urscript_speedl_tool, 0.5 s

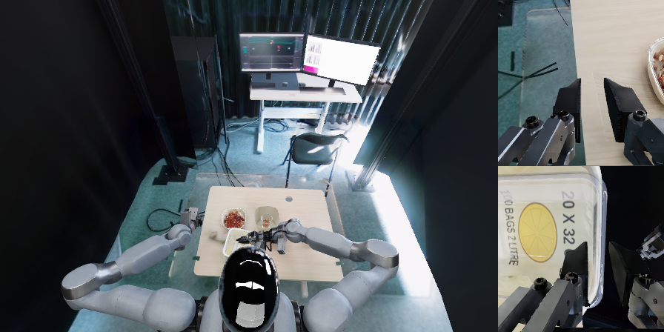R -47 1092 499, -91 41 5, -41 -91 10, 20. L -272 1111 657, 10 67 74, 99 1 -14, 22. Camera 1262, 0 73 68, 100 0 0

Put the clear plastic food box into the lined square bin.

speedl(in_tool([0.001, 0.036, -0.145, 0.00, 0.00, 0.00]), a=5) # right
rq_move(204) # right
speedl(in_tool([0.000, 0.000, 0.000, 0.00, 0.00, 0.00]), a=5) # left
rq_move(199) # left
